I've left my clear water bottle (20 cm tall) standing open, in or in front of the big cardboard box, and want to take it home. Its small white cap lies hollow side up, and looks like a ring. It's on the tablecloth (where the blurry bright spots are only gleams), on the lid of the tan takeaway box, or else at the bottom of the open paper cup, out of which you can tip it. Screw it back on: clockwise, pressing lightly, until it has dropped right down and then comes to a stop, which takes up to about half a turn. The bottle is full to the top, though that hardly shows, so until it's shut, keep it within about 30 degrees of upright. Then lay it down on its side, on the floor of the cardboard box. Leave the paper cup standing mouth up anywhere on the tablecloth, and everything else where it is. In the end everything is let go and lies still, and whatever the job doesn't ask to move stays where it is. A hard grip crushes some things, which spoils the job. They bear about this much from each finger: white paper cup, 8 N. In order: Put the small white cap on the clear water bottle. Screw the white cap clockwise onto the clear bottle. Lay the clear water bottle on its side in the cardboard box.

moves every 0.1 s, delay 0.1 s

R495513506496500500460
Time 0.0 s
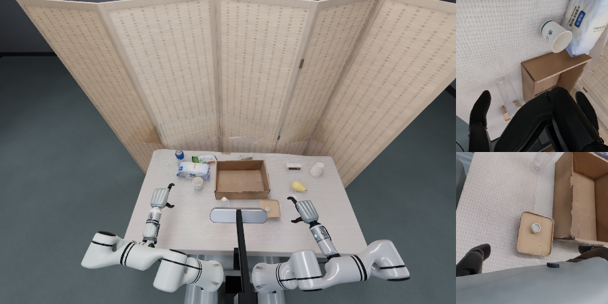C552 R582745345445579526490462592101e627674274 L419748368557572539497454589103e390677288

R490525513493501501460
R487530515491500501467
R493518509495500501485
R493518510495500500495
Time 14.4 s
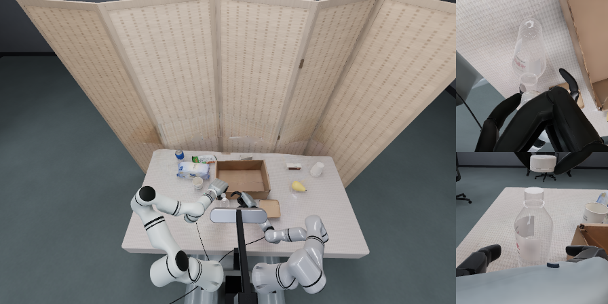C552 R505773367405531494494500600078e597719311 L490752369536591481544501590026e420665326

R499499501 L501498500
R499499501
R499498501
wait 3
R491502500500500500495
R484505499500500500495
R483505499500499501495
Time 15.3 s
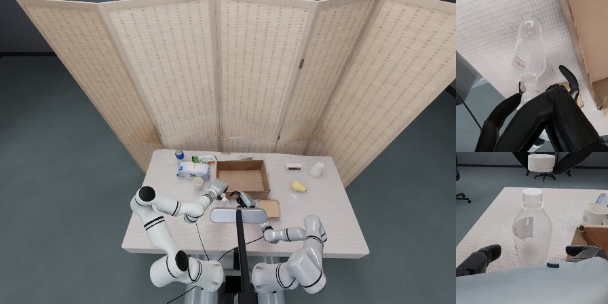C552 R503773367405531494494500600078e596720311 L490752369537591482544500590026e420666326

R487504501500500500495
R490504500
R491503499
R494503501
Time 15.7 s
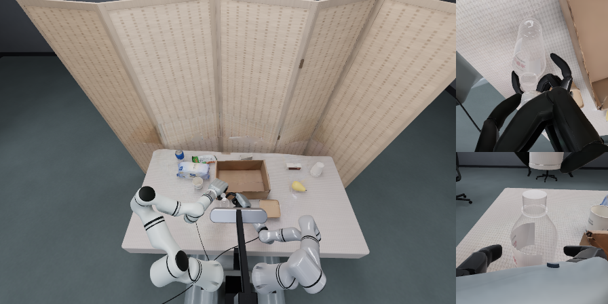C552 R497775367405531493493500600074e590723312 L490752369537591482544500590026e420666326

R494502501
R494502501
R494502500
R496502500
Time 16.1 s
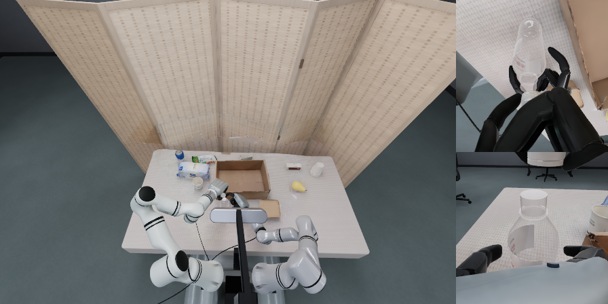C552 R494776367405531493493500600074e588724312 L490752369537591482544500590026e420666326

R499501501500500500495
R501500502500500500495
R501500501500500500495
R501500501500501500495
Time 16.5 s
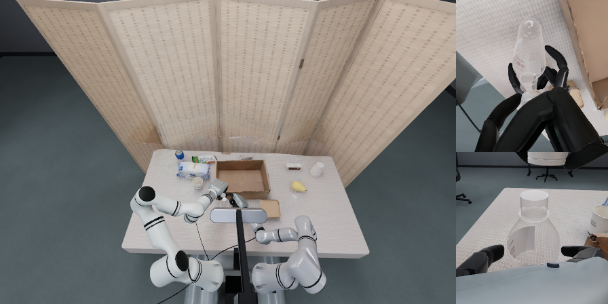C552 R493776366405531493493500600069e587725312 L490752369537591482544500590026e420666326

R501500501500501500495
R500500500500500500495
R500500500500500500495
R500500500500500500495
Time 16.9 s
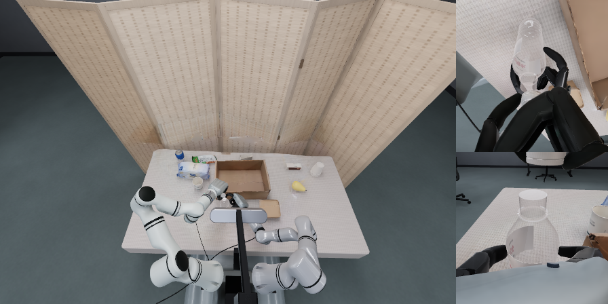C552 R493776367405531494494500600060e587725312 L490752369537591482544500590026e420666326

R500500500500500500495
R500501500500500500495
R500500500500500500495
R500500500500500500495
